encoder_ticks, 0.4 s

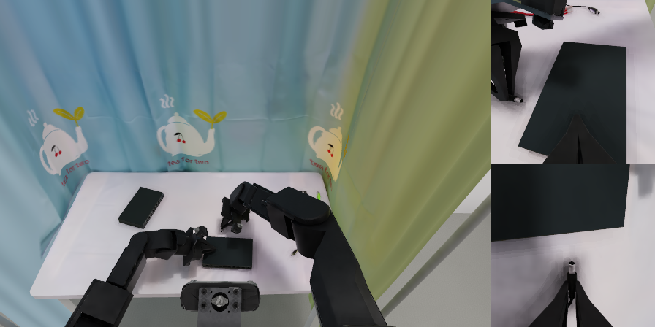R joints -69 0 104 -31 45 16 -58, 550 32 16, -15 50 -85, 7 87 50, 7. L joints 24 -19 -21 74 18 -65 -27, 440 63 36, 21 -82 -54, -98 -19 -8, 0. Camera -51 -20 901, 72 -2 -70, 0 -100 3
1268,2046,3236,1690,2556,2227,1389,7,2322,1827,1809,2891,2251,1309,1744,0

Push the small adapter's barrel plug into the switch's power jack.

1263,2040,3235,1681,2557,2229,1392,0,2307,1822,1800,2872,2244,1309,1734,0
